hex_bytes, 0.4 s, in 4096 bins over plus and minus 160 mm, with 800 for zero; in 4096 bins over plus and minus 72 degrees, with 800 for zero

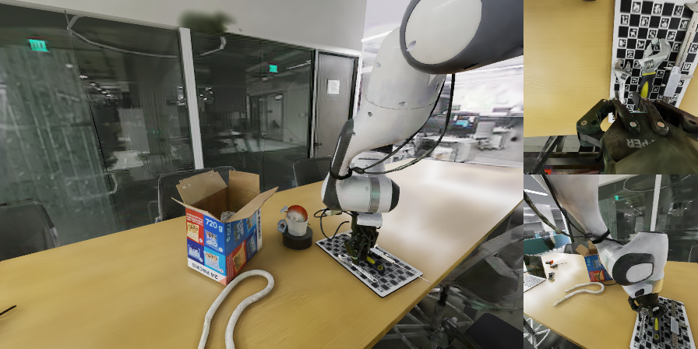R 313 486 592, 1 100 0, 88 -1 47, 37. Camera 531, -1 29 96, 100 3 0

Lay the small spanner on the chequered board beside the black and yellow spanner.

78B9033D57FF7FC7F996D
